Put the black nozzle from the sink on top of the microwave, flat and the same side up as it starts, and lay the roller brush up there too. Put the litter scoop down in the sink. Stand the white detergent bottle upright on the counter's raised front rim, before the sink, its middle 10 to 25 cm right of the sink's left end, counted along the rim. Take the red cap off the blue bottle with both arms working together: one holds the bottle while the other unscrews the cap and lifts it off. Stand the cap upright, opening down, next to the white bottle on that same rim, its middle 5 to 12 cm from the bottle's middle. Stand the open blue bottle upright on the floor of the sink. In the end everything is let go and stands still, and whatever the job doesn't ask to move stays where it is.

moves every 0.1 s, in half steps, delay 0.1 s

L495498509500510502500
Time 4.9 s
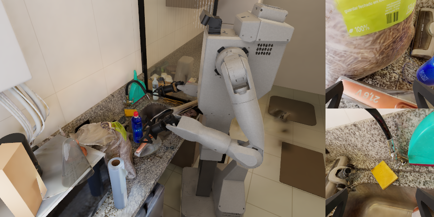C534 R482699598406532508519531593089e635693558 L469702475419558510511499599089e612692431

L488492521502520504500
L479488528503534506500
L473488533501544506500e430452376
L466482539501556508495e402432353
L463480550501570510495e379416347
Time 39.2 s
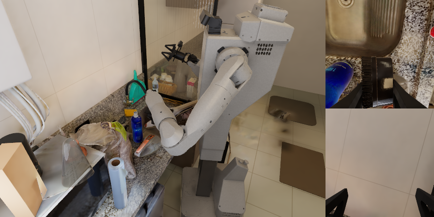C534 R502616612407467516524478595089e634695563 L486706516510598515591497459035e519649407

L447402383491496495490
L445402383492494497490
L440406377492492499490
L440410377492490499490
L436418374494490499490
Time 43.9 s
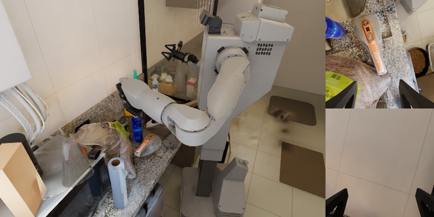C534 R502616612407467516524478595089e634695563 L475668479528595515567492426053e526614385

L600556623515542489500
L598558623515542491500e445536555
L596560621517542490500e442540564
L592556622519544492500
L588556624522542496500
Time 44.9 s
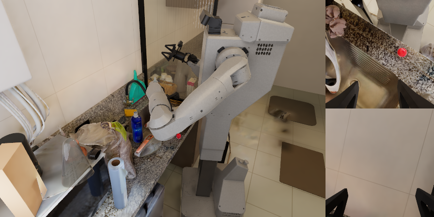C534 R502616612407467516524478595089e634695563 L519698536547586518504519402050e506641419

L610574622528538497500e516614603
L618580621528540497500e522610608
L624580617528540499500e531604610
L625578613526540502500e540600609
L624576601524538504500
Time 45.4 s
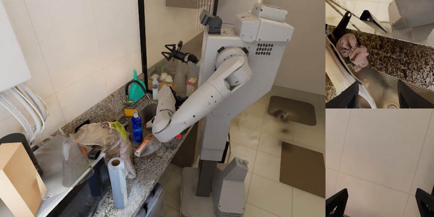C534 R502616612407467516524478595089e634695563 L541716563551583522473540412050e510664441

L624574595523536506500
L614566578521534508500e570582582
L605558568519530508500e581580569
L604554556519526506500e583572550
L600554543517522506500
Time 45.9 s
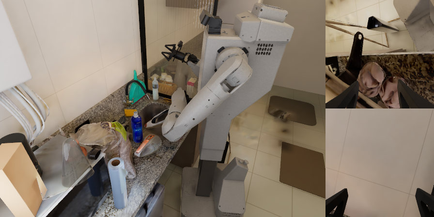C534 R502616612407467516524478595089e634695563 L565732581549584524448550431050e522680459

L589540526515518505500
L566530520513516505500
L543522512511512505500e545526510
L525516512507508505500e543524504
L521508506
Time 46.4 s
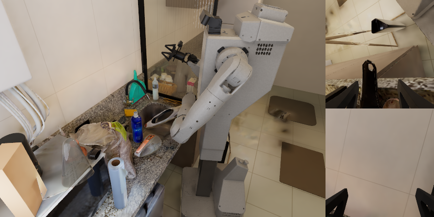C534 R502616612407467516524478595089e634695563 L579739586548584527437554444050e533688464

L518508496
hold
hold
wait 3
L505504508
L509508515
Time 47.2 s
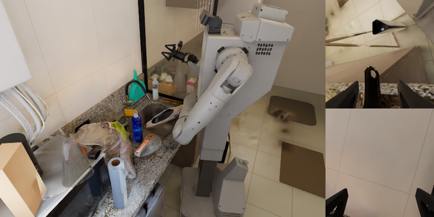C534 R502616612407467516524478595089e634695563 L582740585549583525437554445050e536690465

L518514522500500502495
L524518524500500502495
L522520518500498504493e536518517
L521522512500498504500e537518509
L525518506498498502500
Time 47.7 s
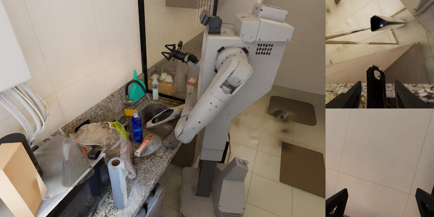C534 R502616612407467516524478595089e634695563 L585744590545585526435552445040e540692469

L515514505498500504500
L506508501500500502460
L502500502500500500460e510504499
L502500500500498500475
L502500500500500500475
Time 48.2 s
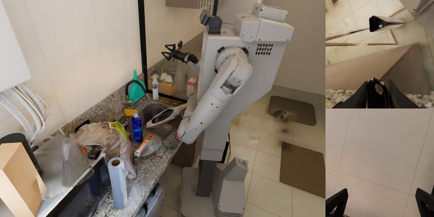C534 R502616612407467516524478595089e634695563 L586747591543586525434550444026e543694470

L506500499500500498475
L502500498504502498490
L499500494508504497490
L502498500513508493490
L504498504517508490490
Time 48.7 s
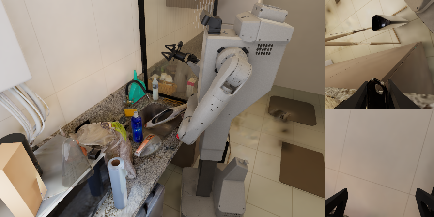C534 R502616612407467516524478595089e634695563 L588746591547583529434556449026e543694469

L514484517517508484490
L516474525516510478490
L518460504502510476490
L520446480488510477490e461482512
L522446462478514482490e445474515
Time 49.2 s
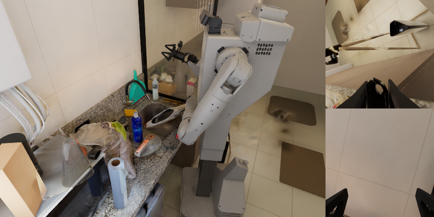C534 R502616612407467516524478595089e634695563 L592740591564571529444569455026e541692469

L516448458475518490490
L520450462473518491490
L517450466473516491490
L509456473473514493490
L498458480471514495490e470478541
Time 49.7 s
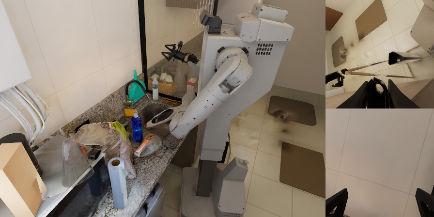C534 R502616612407467516524478595089e634695563 L598729579574567500444563446026e529686475

L493460491470510497490e486486544
L498458498469506495490
L504462502468506497490
L501462506468506503490e487482557
L504452498474504496490e497492534
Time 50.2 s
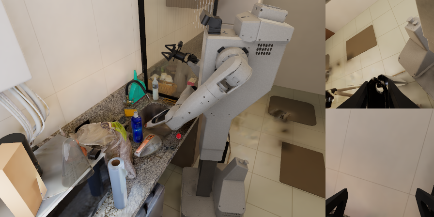C534 R502616612407467516524478595089e634695563 L598720576574562475440545434026e524681485

L519444484476500482490
L513450469476496476490
L498458462476494478490
L480456464476490478490
L463454467474488480490
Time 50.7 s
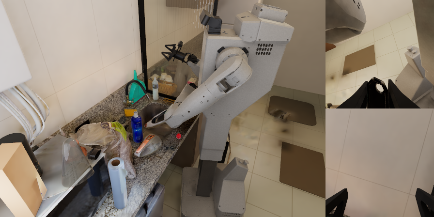C534 R502616612407467516524478595089e634695563 L600706571585540467451541423026e522679485

L441452473474484482490e458472456
L429454477476482482490e453466450
L414460482478480484490
L404464485481478486490
L411474476485478487490
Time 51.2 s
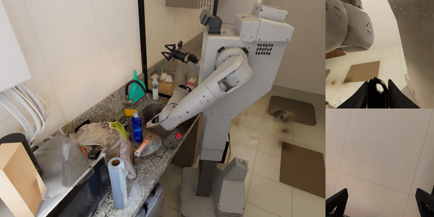C534 R502616612407467516524478595089e634695563 L584694566595519475470531410026e514674473

L417480468489480491490
L434486462493484493490e473470432
L448488461498488496490e476470440
L463488469502492498490
L478490476502494498490
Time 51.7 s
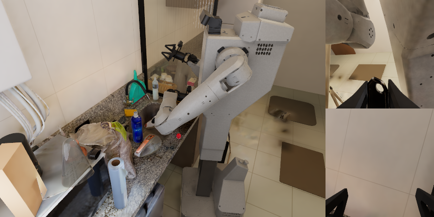C534 R502616612407467516524478595089e634695563 L568691558598513487484526405026e509669460

L491492489
L500494496
L502496502
L502496502
L502496502
L500496502
hold
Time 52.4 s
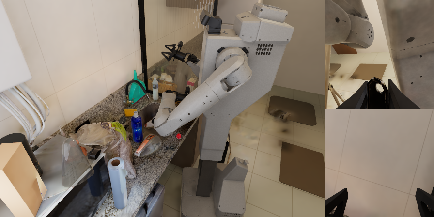C534 R502616612407467516524478595089e634695563 L567691557599513488485527405026e509668456

hold
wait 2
L486514499500492504490
L470526501503482510490
L446548499504472518490
L425564493502464520490
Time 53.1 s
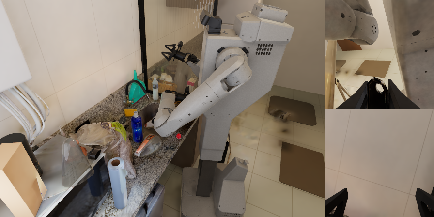C534 R502616612407467516524478595089e634695563 L562694559598519499494530405026e510668452

L411584492504458524490
L405596495507456527490
L403610497505464528490
L410614501502470526490e542532476
L419622510498480526490e537538509
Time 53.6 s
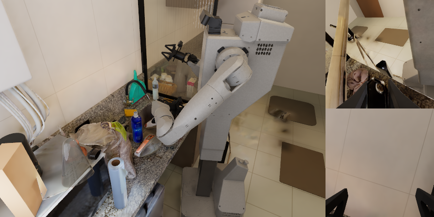C534 R502616612407467516524478595089e634695563 L537717559585541532516537408026e514668441

L437624518498488522490
L448630521490498525490
L441624532489502527490
L437618536487508529490
L436616540485510530490
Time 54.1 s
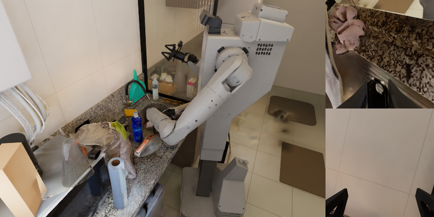C534 R502616612407467516524478595089e634695563 L521748564572562531511534407026e517675453

L438610542485510530490
L440604540485510528490
L447594537486510525490e514514609
L453590537486508523490e523514610
L473582537490506519490
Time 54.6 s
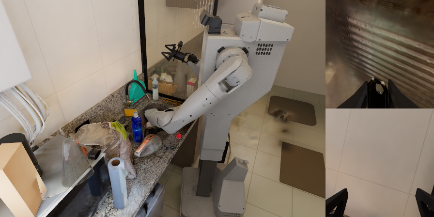C534 R502616612407467516524478595089e634695563 L505773572557581517496523403026e519678477

L487578533492506517490
L496568524491506515490
L496558524491504513490
L496544518495502513490
L495536515495502511490e531506549
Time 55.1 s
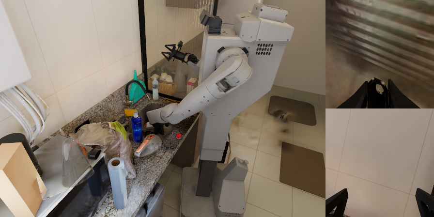C534 R502616612407467516524478595089e634695563 L502789579546588510490516402026e524679496

L499524512497502506490e530508539
L502526500494500505490
L504516498498500504518
L502508498498500502518
L497506492498500500516
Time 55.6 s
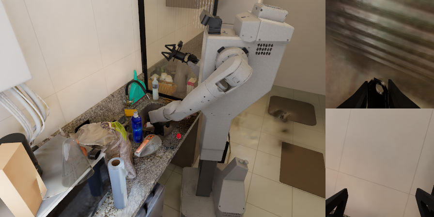C534 R502616612407467516524478595089e634695563 L503792581543590509489515402039e528679504

L499504494
L497504492
L497504494
L500502496
L500502496
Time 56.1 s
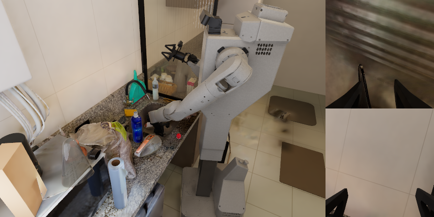C534 R502616612407467516524478595089e634695563 L502793581543590509489515402041e528679503

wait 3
L492484499
L484466496
L484446496502498502500
L481436490504496502500
L499424486510494501505
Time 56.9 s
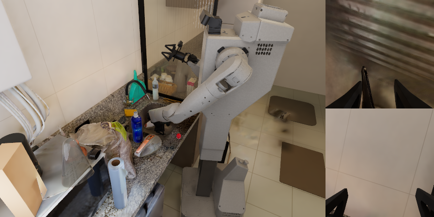C534 R502616612407467516524478595089e634695563 L503785581543590509488515402041e525680494

L519420484512492503505
L553408483514490503505
L571400481516488500500
L587390482518488500500e506506375
L569422483512492499500e508504413
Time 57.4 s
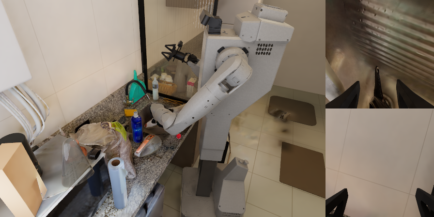C534 R502616612407467516524478595089e634695563 L512763579539589522496526403047e522681470

L573410483512494499500e512502418
L575394483512492499505
L583374490516492498505
L563400488512494497500
L549422487508496497500
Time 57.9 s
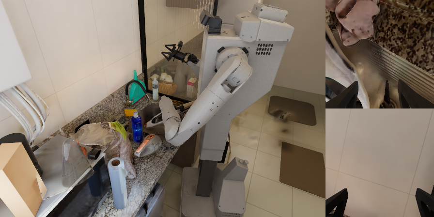C534 R502616612407467516524478595089e634695563 L531738577538586534501536407051e524681453

L523462490
L505488493
hold
hold
hold
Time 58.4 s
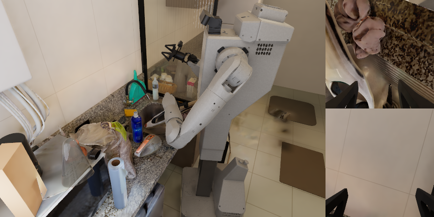C534 R502616612407467516524478595089e634695563 L533733575538585535502537407051e525681449

L502498504e500500500
L507494511503498494500e500500504
L514488525507494487500e501502506
L520482538512490483500e501502512
L525472552516488478500e500504518
L530466561517486472500e500504522
L529460572519482468500e498506526
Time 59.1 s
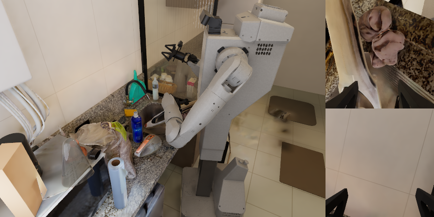C534 R502616612407467516524478595089e634695563 L538728585548574548518545413051e525681451

L526450580521478464500e499506530
L520442584522474462500e499506532
L513438589522470458500e499506534
L503436592520468456500e500506538
L493436593518464454500e502506542
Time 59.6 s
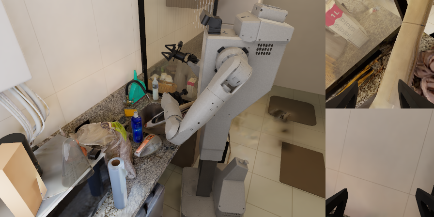C534 R502616612407467516524478595089e634695563 L541713606554542573555548432051e525683459

L479434594518460452500e502506544
L469440591515458450500e502504544
L454452587511456451500e502504546
L443460582507454449500e503504548
L435472577503454449500e505502548
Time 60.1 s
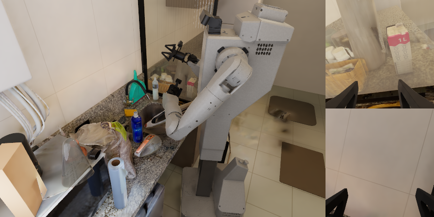C534 R502616612407467516524478595089e634695563 L530698629531511594592520467051e526684469

L432488569497454448500e505502550
L432504563493452448500e505502550
L435518552489454449500e507500548
L442532546485458451500e507500548
L447544537481458452500e507498548
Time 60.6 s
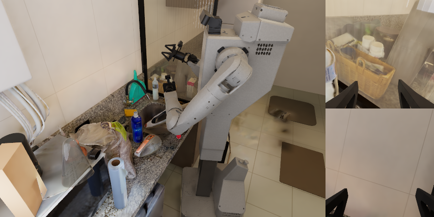C534 R502616612407467516524478595089e634695563 L511701642493513599596474510051e527684480

L458556528478460454500e507498548
L474562521476466456500e508498545
L483564516474470456500e508496543
L495566511474472458500e508496541
L507564505472476462500e508496539
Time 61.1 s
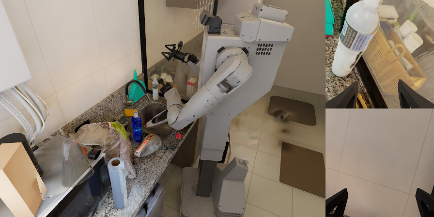C534 R502616612407467516524478595089e634695563 L502717646473541587570446547051e529683490

L518562500473480464500e508496537
L522554498475482466500e507496533
L528548495475486470500e507496531
L530542495477490474500e507496527
L532536495480492476500e506496526
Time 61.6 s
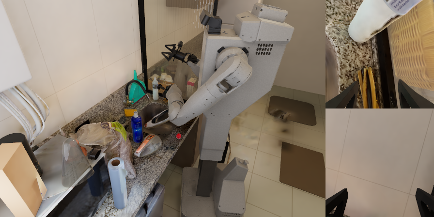C534 R502616612407467516524478595089e634695563 L507732644476567570545443569051e530683498

L528528495482494480500e506496522
L524520496487496485500e504496516
L518514498491498489500e503498512
L512508499495498494500e501498506
L504504500e500500502
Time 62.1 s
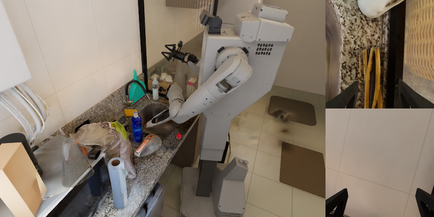C534 R502616612407467516524478595089e634695563 L512737643483577562535446577051e531682502

L502500500
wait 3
L500508500
L502514502
L501524506
L503534508
